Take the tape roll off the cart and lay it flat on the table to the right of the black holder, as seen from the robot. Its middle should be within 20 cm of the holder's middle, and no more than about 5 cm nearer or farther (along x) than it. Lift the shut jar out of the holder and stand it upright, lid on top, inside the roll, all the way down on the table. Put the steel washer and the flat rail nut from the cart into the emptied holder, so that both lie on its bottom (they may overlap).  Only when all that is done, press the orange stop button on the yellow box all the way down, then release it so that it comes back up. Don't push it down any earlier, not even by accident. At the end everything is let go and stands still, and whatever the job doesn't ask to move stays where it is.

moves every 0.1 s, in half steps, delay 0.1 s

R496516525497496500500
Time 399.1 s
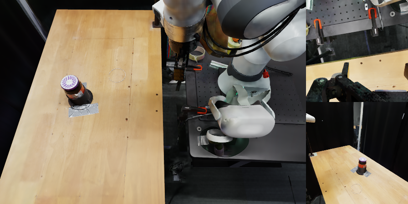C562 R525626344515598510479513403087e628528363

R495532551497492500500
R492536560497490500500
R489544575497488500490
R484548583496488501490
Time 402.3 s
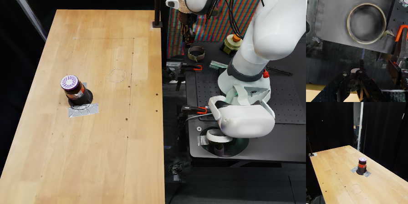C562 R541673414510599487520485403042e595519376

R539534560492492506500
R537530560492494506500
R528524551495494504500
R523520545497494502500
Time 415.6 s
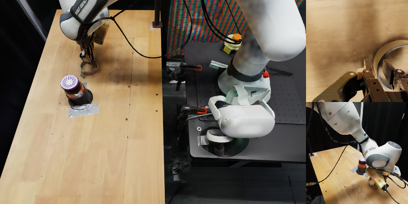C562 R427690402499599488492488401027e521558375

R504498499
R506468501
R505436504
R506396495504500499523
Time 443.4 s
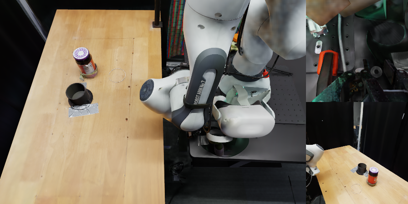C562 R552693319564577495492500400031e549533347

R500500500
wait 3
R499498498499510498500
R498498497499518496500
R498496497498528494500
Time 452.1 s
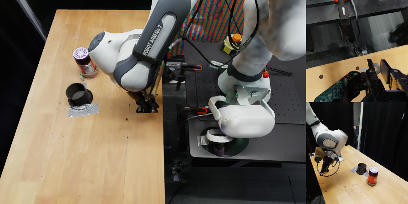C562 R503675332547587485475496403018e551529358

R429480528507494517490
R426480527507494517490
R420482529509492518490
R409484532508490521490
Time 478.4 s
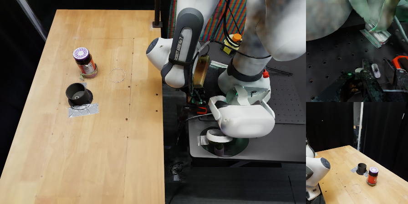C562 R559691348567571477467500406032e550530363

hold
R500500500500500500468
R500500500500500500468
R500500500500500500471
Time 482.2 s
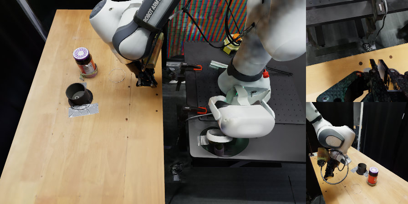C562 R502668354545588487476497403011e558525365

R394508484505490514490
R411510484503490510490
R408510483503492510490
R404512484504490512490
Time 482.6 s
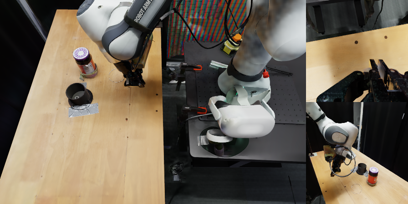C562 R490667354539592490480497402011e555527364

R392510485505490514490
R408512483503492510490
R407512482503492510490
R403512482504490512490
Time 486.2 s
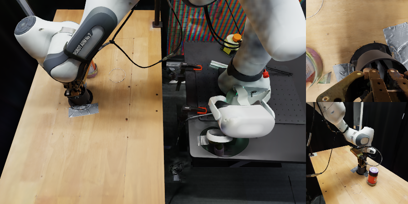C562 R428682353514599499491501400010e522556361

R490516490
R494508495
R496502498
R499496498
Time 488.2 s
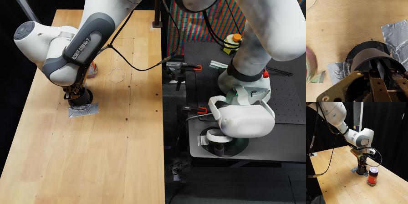C562 R426684352514599499493500400010e521558360

hold
hold
hold
hold
R499500498498500501514
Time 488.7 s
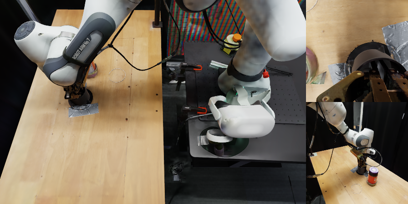C562 R427684352514599499493500400010e521558360

R499500498498500501510
R499500498498500501510
hold
hold
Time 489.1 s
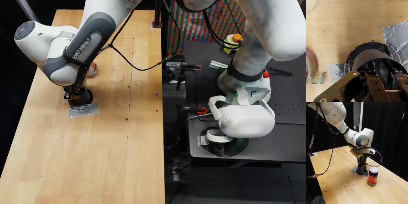C562 R427684352514599499493500400020e521558360

hold
hold
hold
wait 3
R493470500
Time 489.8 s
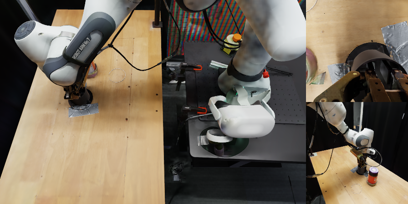C562 R427684352514599499493500400020e521558360

R488438501
R482412503502500509500
R481396504502502516500
R488410507503502518500
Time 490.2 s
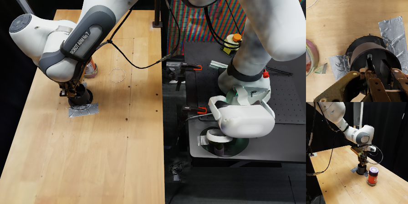C562 R424677351510599498493499400020e523555360

R493430508503502520500
R500462507503500515500
R506486505505500506500
R506500505
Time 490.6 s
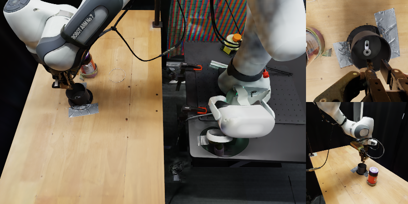C562 R421665352501600498493498400020e528548361

R502506503
R498506504
R498504504
R495502504
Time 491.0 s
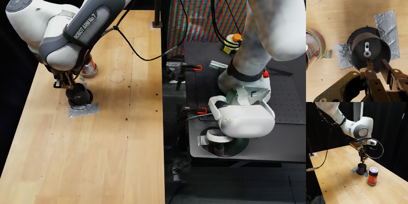C562 R422666352501600498493498400020e529547361

R495502504
R497502502
R497502502
hold
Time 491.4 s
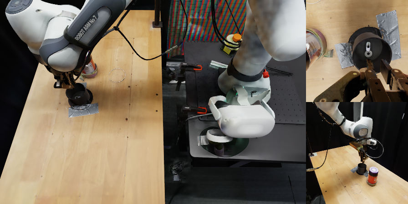C562 R422666352501600500493500400020e529547361

hold
hold
hold
hold
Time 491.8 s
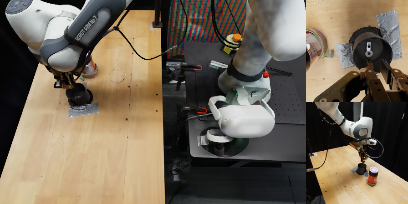C562 R422666353501600500493500400020e529547361

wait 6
R496498498
hold
hold
hold
hold
hold
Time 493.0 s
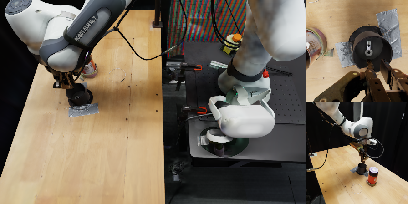C562 R422666352500600500493500400020e529547361

hold
R528498514500504500500
R554498530
R567496537500506500500
R587492548498508501495
R600484551498508501495
R611482553497510500500
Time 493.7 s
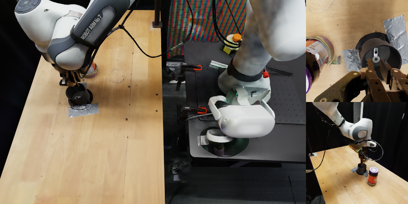C562 R427667357501600501490501401017e531544361

R598480542497508500500
R600482541496508501500
R602482541497508502500
R610486545497508502500
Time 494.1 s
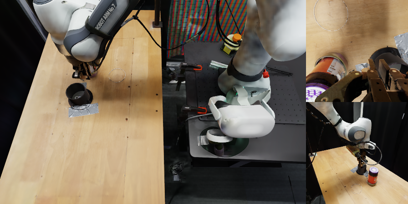C562 R438666364502600501486502401015e538538364

R597486538497506502500
R600484541496506501500
R602484541496506501500
R609484547497506502500
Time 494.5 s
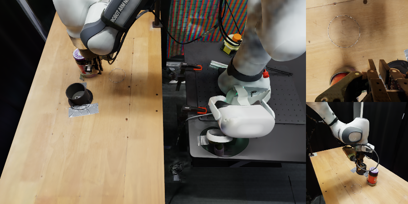C562 R448666370503600501482502402015e545533366

R594486540497504502500
R597486540497504502494
R600486541497504502494
R607488548497506502495
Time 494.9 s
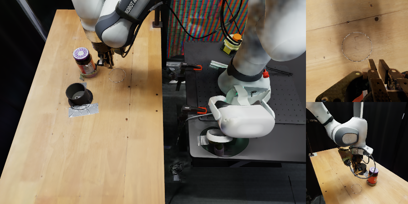C562 R459665377503600501477502403011e551529368

R594488540
R597486540498502504500
R600486541498502504500
R606488546498504504500
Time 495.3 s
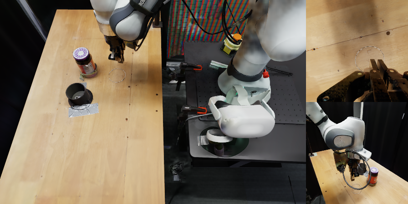C562 R470665383504600500473501404009e558525370

R593488538
R596488539498502504500
R598488539498502504500
R605490545497504502500
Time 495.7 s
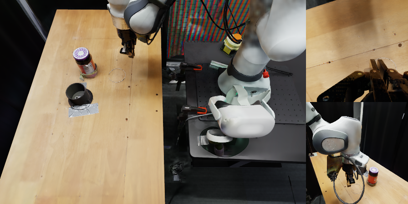C562 R480664389504600500470501405009e566523371

R592490537
R593490538498504504494
R596490539498504504494
R605492542498504504495
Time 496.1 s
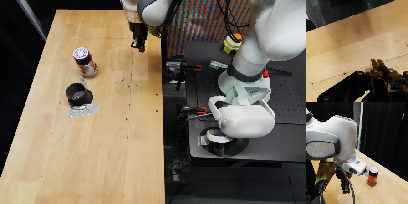C562 R491663396505600499466501406005e574521373

R591492532
R591492532498502504500
R594494533498504504500
R600494538498506504498
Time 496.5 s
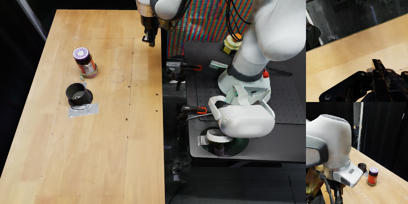C562 R502663403505600499463501407002e582520374

R589496529
R589496529497508502498
R591496530496512501498
R600496535494516499498
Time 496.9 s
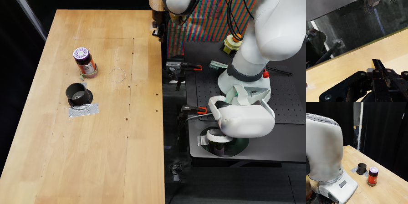C562 R512662410505600499458501409002e589519374

R589498526494514499498
R591496525494514499498
R595496524495516496498
R601498530495518496498
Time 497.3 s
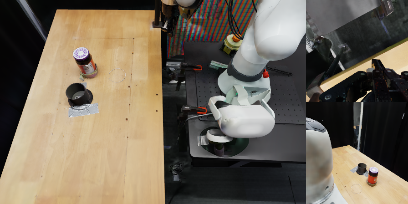C562 R522662417506600498449501414002e595519374

R587498520493516498498
R587498518493516498498
R592498517493516498498
R600500521493518498498
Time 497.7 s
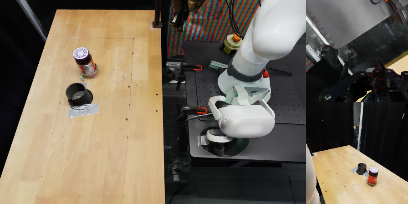C562 R533662424508600496441501419002e600520372

R587500513494514499498
R588500508490516497498
R592500504488518497498
R601500505486522495498
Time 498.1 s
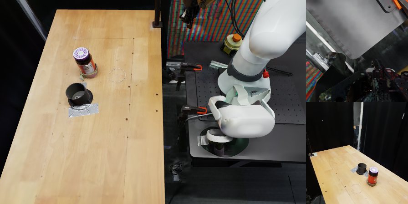C562 R545662429510599493432501426002e603520371

R583500501488516497498
R584498500486516495498
R588498498484518495498
R599498499482522493498
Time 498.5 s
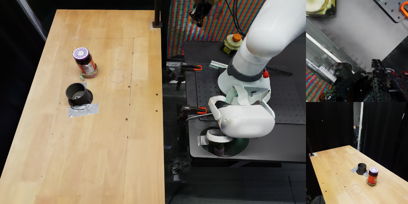C562 R557662432512598486424500435002e605520370

R582498497484518495498
R584500493484518495498
R589502489482518493498
R599504487481522491498
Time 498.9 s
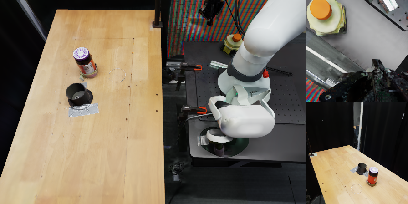C562 R569662434513597479417499445002e607520369

R582506487484516492498
R581506482482518493498
R577508476482516493498
R577508473482516493498
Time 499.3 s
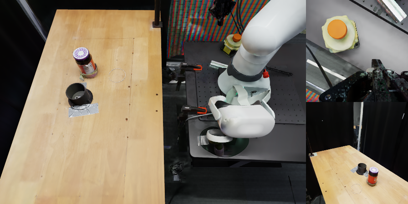C562 R581662433514595471410499455002e606520369

R571508475484514495498
R555506477488510497498
R545504477489508498498
R537504476489506498498
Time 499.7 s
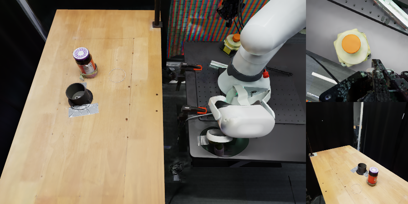C562 R590663432514593465407500464002e605520370

R534504475490504500498
R529504476490504500498
R528504477490504500498
R525502477491502502498
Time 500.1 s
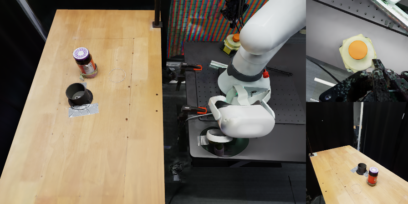C562 R594663431514592462405501468002e605520371

R525502477491502502498
R522502476491502502498
R516502478494500502498
R511502482494498502498
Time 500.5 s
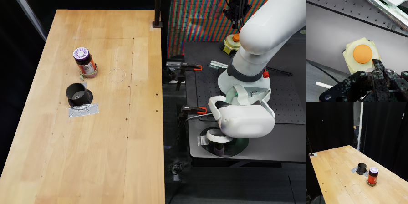C562 R597663430514591460404502471002e605520371

R507500482494498502498
R506500481494498502498
R506500481495498504498
R504500482495498504498
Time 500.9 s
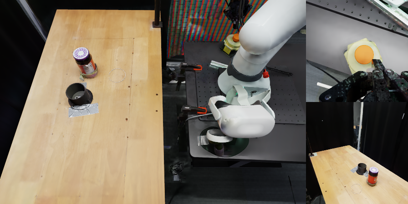C562 R597663430514591460404502471002e605520371

R503502483495496504498
R501502487
R497502490
R497502492
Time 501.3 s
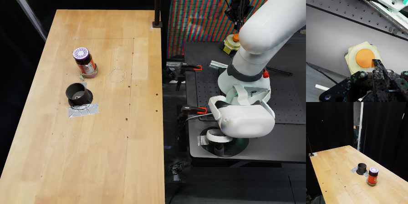C562 R599663429514590458405501469002e605520371

R495502494
R495502496
R494500499
R496500501
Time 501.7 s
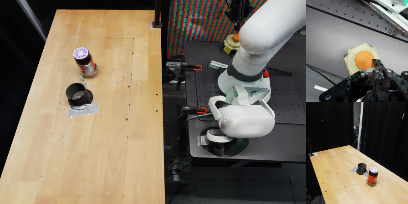C562 R599664428514589458405500469002e605520371

R496500501
R496500501
R496500501
R496500501
R496500501
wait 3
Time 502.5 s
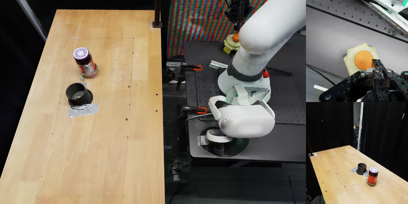C562 R598663428514590458405500469002e605520371

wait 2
R503504500
R509508498
R512512496
R512512496
R515514497
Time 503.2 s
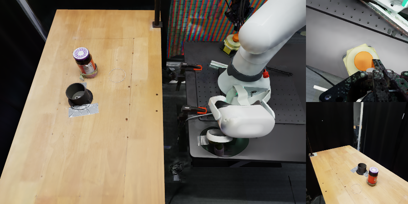C562 R598664427513590458405499470002e605520371

R518516497
R522518496
R523518498
R526518498
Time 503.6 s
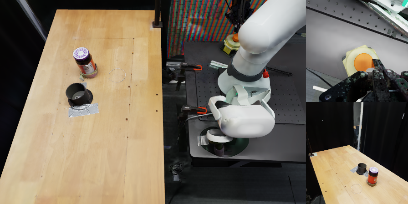C562 R599665426512590458404499471002e605520371

R526520498
R529520499
R527518500
R527520500
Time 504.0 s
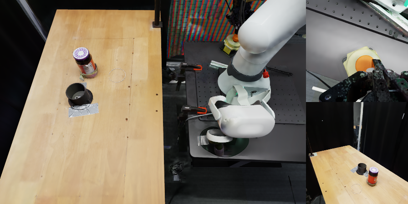C562 R600667425511590458404498471002e605520371

R526522501501496494498
R524522502501496494498
R521522502499496496498
R521524502499496496498
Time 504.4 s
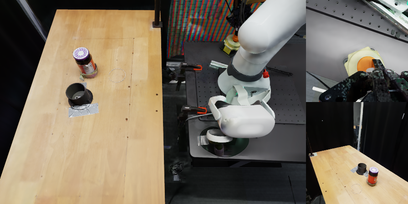C562 R601669425511590458404498472002e604520373

R520526503499496496498
R517526503499496496498
R514526502
R512524503
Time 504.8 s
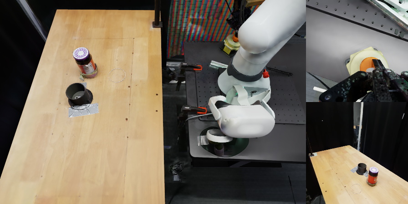C562 R602671425512590459404499471002e602520375

R510524503
R508524504
R500500500500500500498
hold
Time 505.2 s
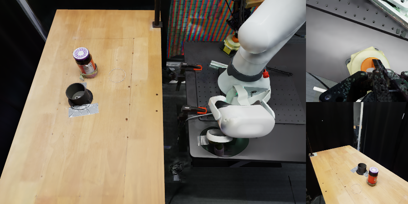C562 R602672425511590459404499471002e601520376

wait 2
R500474500
R500446503
R496412515499500498540
R494384529502500499540
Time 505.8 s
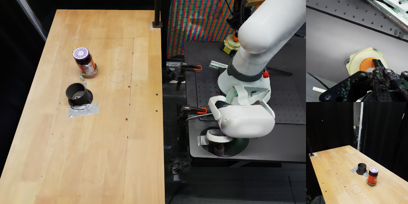C562 R601670425511590458404498471003e603520373

R497382537502500499540
R502390536502500496540
R509424523501500494540
R512454513500500493540
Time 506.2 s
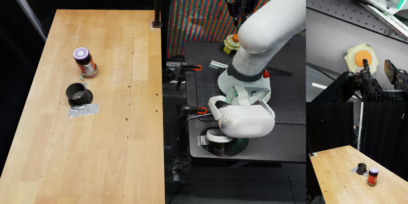C562 R599655429509591459404496471037e611522363

R515478504497500492540
R516488501497500492537
R518490501497500492528
R517490503497500492519
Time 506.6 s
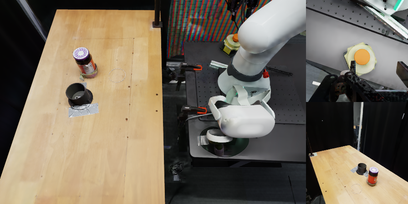C562 R599652430509591459404496471073e613522360

R514494505498500494510
R508496504
R504500502
hold
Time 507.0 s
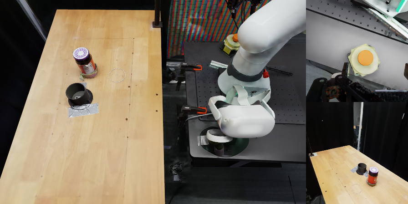C562 R600651430511591459404499471088e612522360

hold
hold
hold
hold
